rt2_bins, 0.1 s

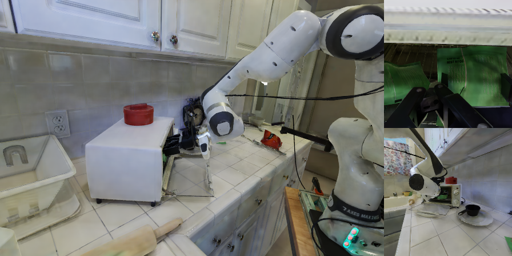R 687 41 112, 89 32 -33, 34 -94 2, 63. Camera 348 647 435, 29 -90 -31, -94 -33 6

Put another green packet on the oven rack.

0 130 129 128 128 128 128 187
